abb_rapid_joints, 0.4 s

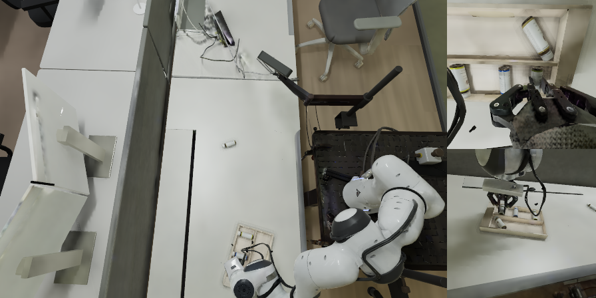R joints 41 54 -11 -92 15 145 38, 580 348 22, 0 -1 -100, 25 97 -1, 23. Camera 649 151 1325, 0 -30 -95, -100 -1 0
MoveAbsJ [41.3,53.8,-10.5,-92.0,15.0,145.2,37.5], vmax, fine, tool0;
g_MoveTo 23.0;

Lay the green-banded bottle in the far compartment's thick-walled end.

g_MoveTo 43.7;
